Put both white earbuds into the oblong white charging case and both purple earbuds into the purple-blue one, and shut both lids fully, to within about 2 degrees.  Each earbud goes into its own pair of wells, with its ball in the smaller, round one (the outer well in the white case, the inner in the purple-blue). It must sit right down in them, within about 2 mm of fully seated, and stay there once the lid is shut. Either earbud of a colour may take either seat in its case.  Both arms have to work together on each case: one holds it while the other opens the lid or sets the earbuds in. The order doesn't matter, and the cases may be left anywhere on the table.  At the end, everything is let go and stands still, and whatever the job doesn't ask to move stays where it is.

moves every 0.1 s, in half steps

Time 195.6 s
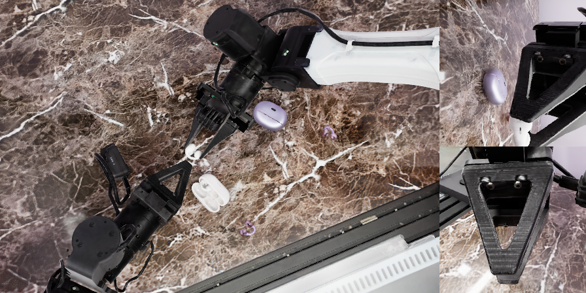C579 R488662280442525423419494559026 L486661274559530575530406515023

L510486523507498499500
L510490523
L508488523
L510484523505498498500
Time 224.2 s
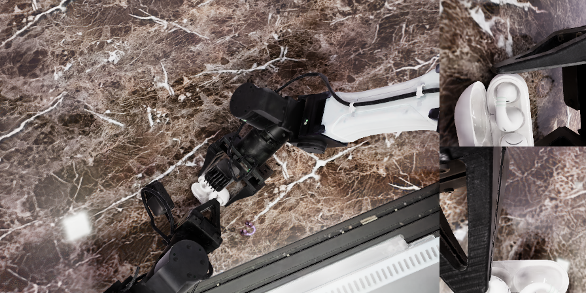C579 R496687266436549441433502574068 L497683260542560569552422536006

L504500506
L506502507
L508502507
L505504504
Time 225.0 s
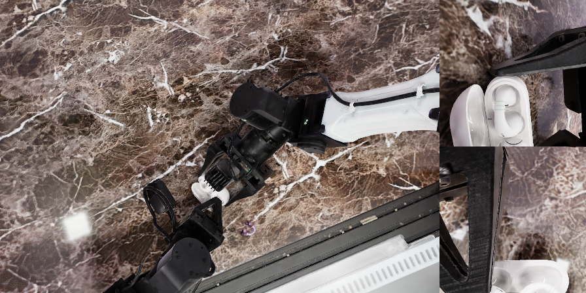C579 R496687266436549441433502574068 L498683261542559569551422536007

L498502499498500499506
L488502491495500502500
L480504481493500506500
L468496472493500508500
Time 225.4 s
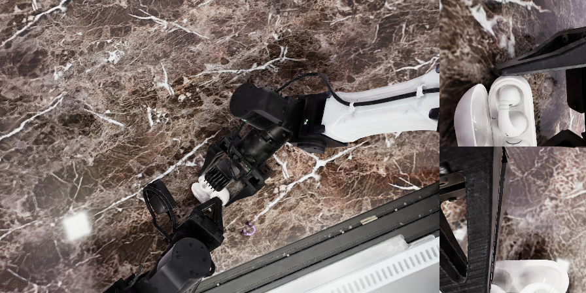C579 R496687266436549441433502574068 L497683261541560569552423537012

L462488465493500506500
L458488464493500506500
L465496469493500506500
L468502472493500506500
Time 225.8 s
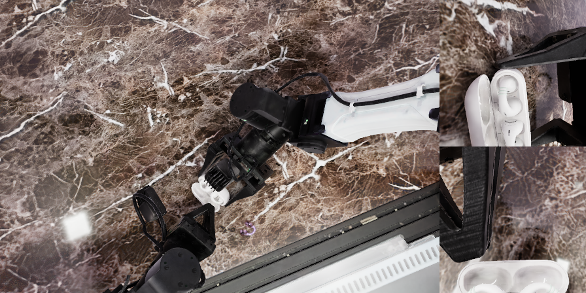C579 R496687266436549441433502574068 L494679258541560568552423537012

L470502473493500506500
L480494481497500501500
L490486492501500496500
L493494495
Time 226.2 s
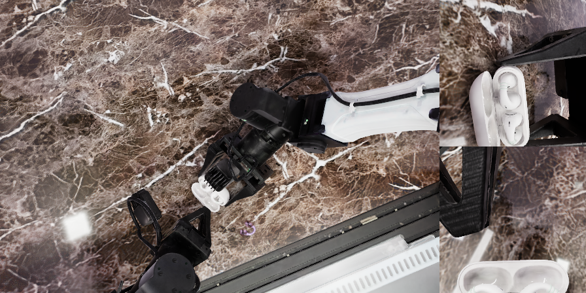C579 R496687266436549441433502574068 L493678256541560569552423537012

L493502495
L493502495
L494502493
L494502493
L494502493
L493500495
L497498497
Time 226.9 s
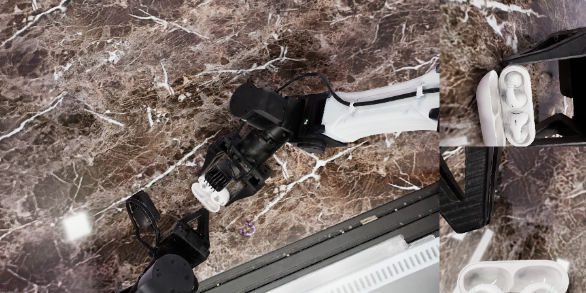C579 R496687266436549441433502574068 L492678256541560568552423537012

L499496497
hold
hold
hold
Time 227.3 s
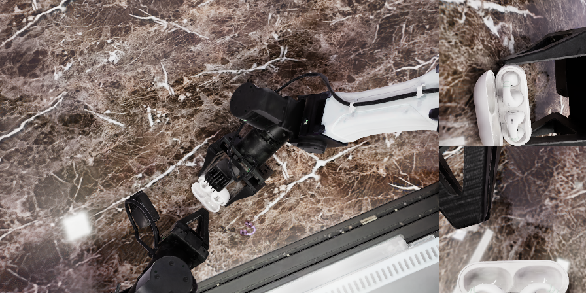C579 R496687266436549441433502574068 L492677256542560569551422537012

hold
R503496499499500497500 L505502493496510494495
R505494498498498495500 L510502487492520488495
R508480497497500492500 L494504487487528480495
R508468497497500492500 L482500491483532472500
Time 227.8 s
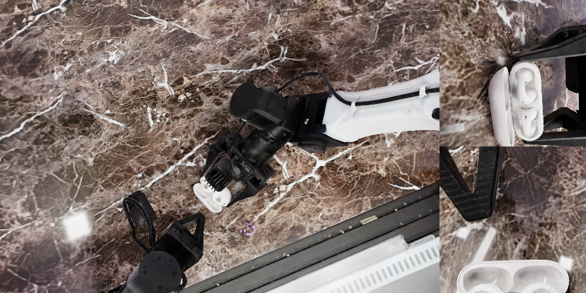C579 R497687266438550440433505574068 L490679255548561563548422540001

R503458499499500497500 L488498504490532470500
R492450503502500505500 L506494511496532473500
R481448505503500514500 L529498525506524481500
R474450507503500519500 L536502540511512489500
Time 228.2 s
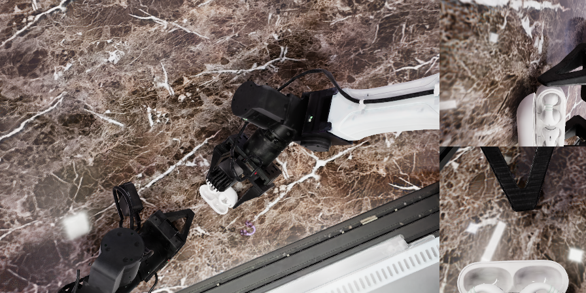C579 R500686265440553439434510574068 L487682256558560555542420543000

R471456508505500519500 L532502539510506496500
R474458507503500519500 L530492538512504498500
R474458507503500519500 L523482533512504498500
R474458507503500519500 L517486522507504499500
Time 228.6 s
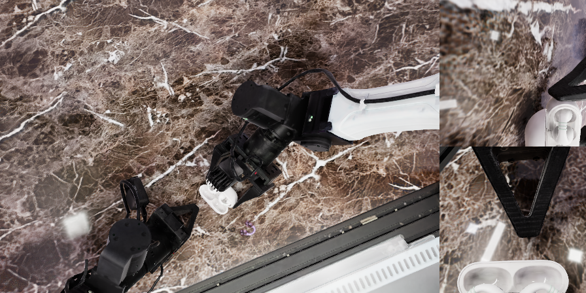C579 R499686265440553440434510574068 L488685259558560554542420543000

R474458507503500519500 L514490512501504503500
R474460507503500519500 L512490507498504506500
R476464506504500517500 L513478510498504506500
R481474505502500512500 L515464510
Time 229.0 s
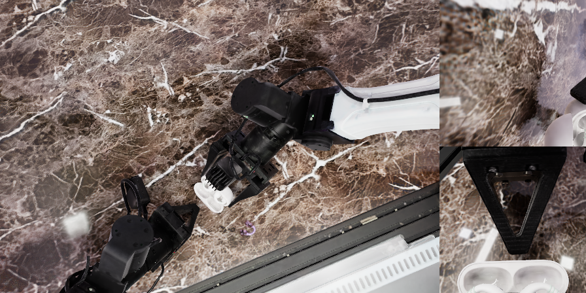C579 R497681266437550440433504574068 L488684259558563552544422545000

R490486503 L518456514
L518456514
R503506499 L514472512
R504506500 L514476514
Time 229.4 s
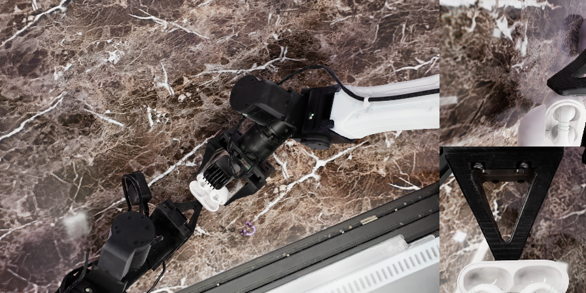C579 R495680266435548441433502574068 L490679260558563552544422545000

R505506498 L515476517504502500500
R505506498 L518470520507502499500
R504506500 L521466523510502497500
R504506500 L521466523512502498500
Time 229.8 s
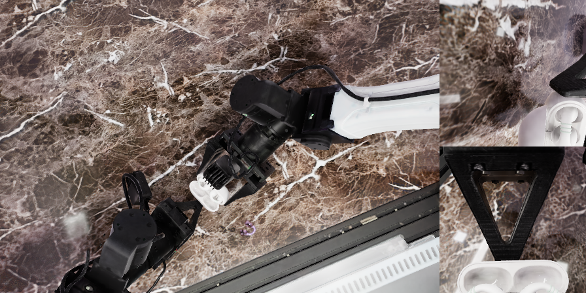C579 R495680266435548441433502574068 L490680260557564551545423546000

R503506497 L524460527515502495500
R503506497 L527456530516502493500
R503506499 L528454533516502491500
R503506499 L526454532516502491500
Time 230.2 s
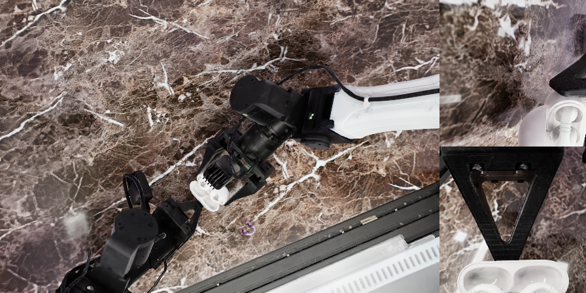C579 R496680266436548441433502574068 L490680260557565551545424546000

R503506499 L526454532516502493500
R503504499 L526456532516502493500
R503504499 L526456532516502493500
R503504499 L526456532518502492500
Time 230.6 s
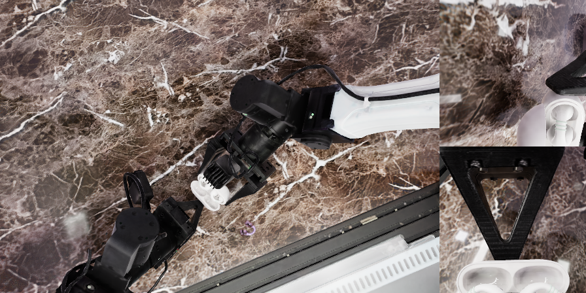C579 R496680267436549441434504575068 L491679260557564551545424546000

L524458531516502491500
R498498495 L520464525516502493500
R495496491502498505500 L509480514508500497500
R498500495 L494514493
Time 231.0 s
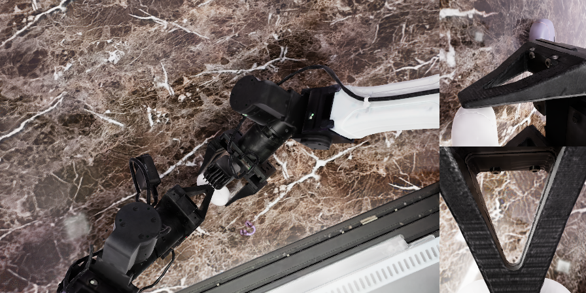C579 R496680266436548440433503574068 L495670266562554557540416536000

L488532482491500507500
R502504505 L486534481491500507500
R503506503 L488532482491500507500
R503506503 L488532482491500507500
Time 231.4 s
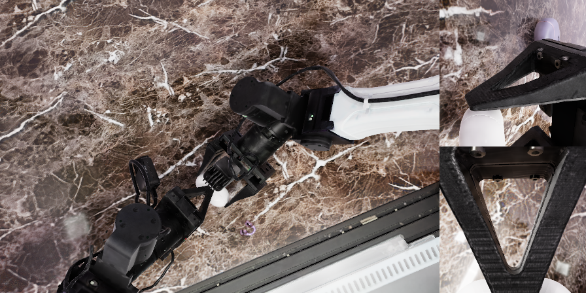C579 R496680266436548440433502574068 L495671265561556556541417537000

R503506503 L490524487491500505500
R503506503 L493516491494500504500
R503506503 L493514491494500504500
R503506503 L495514491494500504500
R503504503 L494514493496500505500
